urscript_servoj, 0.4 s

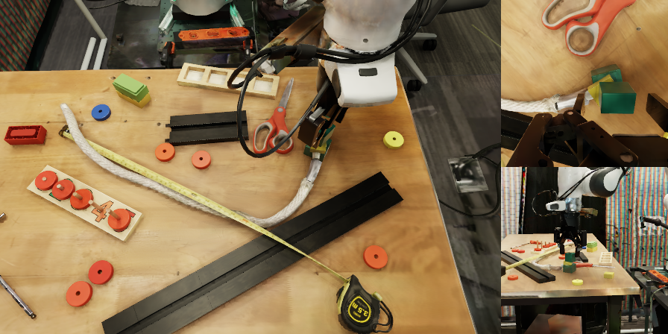R joints 16 22 9 -107 -4 129 -19, 578 262 68, 0 -1 -100, -72 69 -1, 66. Camera 892 125 541, -46 1 -89, 3 100 -1
servoj([0.2835, 0.3896, 0.1554, -1.8745, -0.0710, 2.2600, -0.3397])
rq_move(47)

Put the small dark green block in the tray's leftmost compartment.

servoj([0.2832, 0.3851, 0.1552, -1.8777, -0.0705, 2.2573, -0.3372])
